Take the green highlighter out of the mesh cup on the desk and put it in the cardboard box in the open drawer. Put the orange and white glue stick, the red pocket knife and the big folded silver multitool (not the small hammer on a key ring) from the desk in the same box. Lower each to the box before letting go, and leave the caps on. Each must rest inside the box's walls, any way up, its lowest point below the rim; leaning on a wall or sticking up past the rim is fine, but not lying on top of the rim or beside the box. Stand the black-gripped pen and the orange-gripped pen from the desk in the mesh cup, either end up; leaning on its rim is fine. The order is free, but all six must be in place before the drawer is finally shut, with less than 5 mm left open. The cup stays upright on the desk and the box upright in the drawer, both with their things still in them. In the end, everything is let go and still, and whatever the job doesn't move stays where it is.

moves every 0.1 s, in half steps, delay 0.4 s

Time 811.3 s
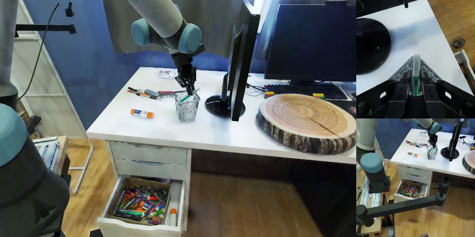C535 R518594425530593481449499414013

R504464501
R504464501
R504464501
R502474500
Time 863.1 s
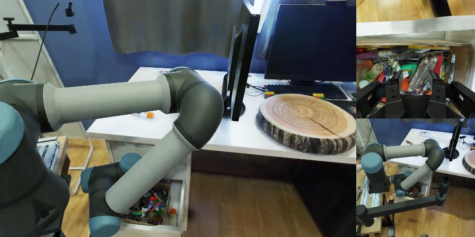C535 R459700365489599506402488517045

R502472500
R502468502
R504466503
R502478502
R502492500
hold
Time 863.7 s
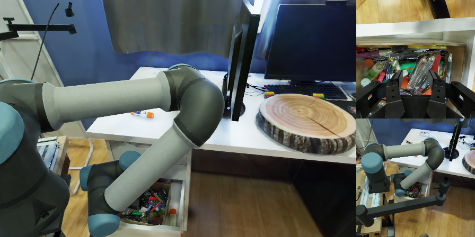C535 R459697365489599506402488517045

hold
R504498503
R513490506502498500500
R525480511502496500500
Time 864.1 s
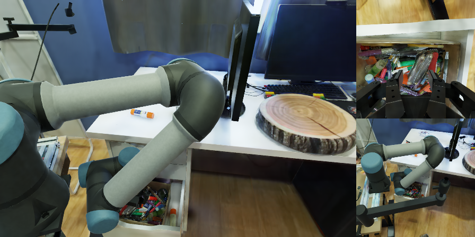C535 R459693365489599506402488517045

R538468517504492501500
R547456523504492501500
R555442528504490501500
R558428530506488501500
R562416531506486501500
R560406530508484501500
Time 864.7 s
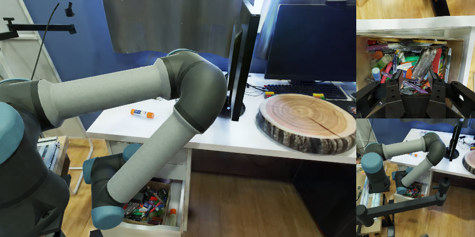C535 R463689367488599507402487514045

R558394530508484499500
R551384527508482499500
R543376524508482499500
R534370521508482499500
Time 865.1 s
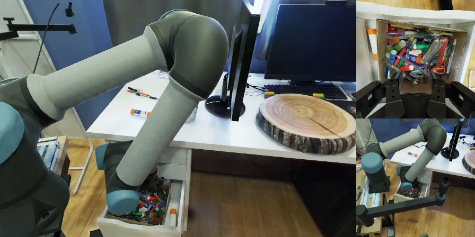C535 R474677373487599509401486506045

R524368517510482499500
R511366512510482499500
R499368506510482499500
R488372502510482499500
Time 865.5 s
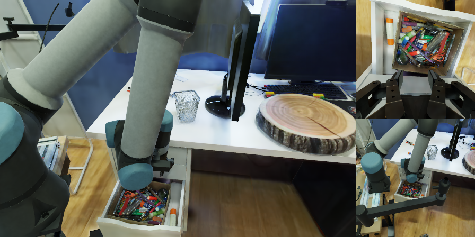C535 R482656377486598513401486494045

R480378501510482497500
R470386498508482497500
R462396495508484497500
R457408492508484499500
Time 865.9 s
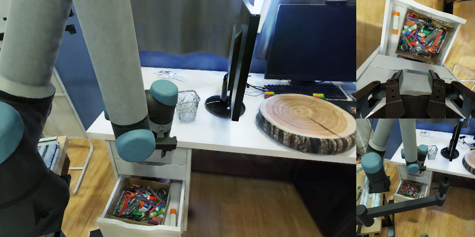C535 R483632379484597517402487482045

R455420492508486499500
R455432492508488499500
R459444492506490497500
R463454493506490497500
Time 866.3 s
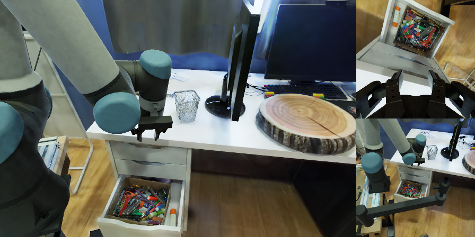C535 R478612378483596520405489471045

R469464494504492499500
R475474495504494501500
R484486498
R492494499
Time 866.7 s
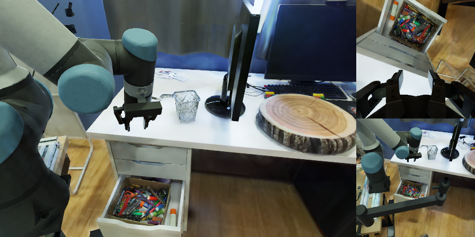C535 R470601377482596523407492464045

hold
hold
hold
hold
